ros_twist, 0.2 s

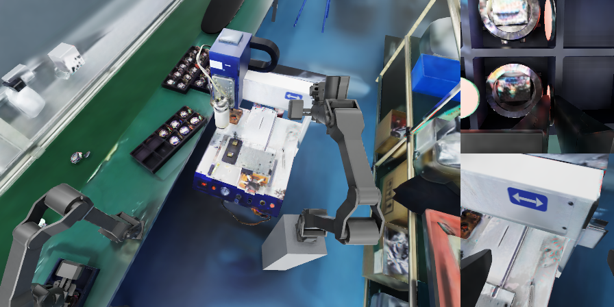R 354 -309 283, 76 0 -65, -1 -100 0, 86. L -200 450 49, 13 15 -98, 97 -22 10, 1. Camera -184 -42 875, 51 1 -86, 2 -100 0

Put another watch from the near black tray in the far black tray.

right_twist: {linear: {x: 0.000, y: 0.000, z: 0.000}, angular: {x: 0.00, y: 0.00, z: 0.00}}
right_gripper: {position: 0.086}
left_twist: {linear: {x: -0.005, y: 0.002, z: -0.016}, angular: {x: 0.00, y: 0.00, z: 0.00}}
left_gripper: {position: 0.000}
